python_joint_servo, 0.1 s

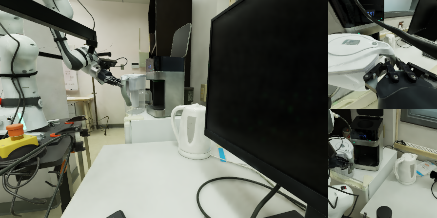R joints 39 -5 0 -156 -87 117 -30, 435 98 190, 69 -59 -42, -65 -76 0, 27. Camera 364 -817 221, 34 92 -19, 94 -34 0
arm.servo_j([0.675, -0.084, 0.004, -2.720, -1.515, 2.050, -0.531])
arm.gripper.move(0.027)

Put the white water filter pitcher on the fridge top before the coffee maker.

arm.gripper.move(0.004)
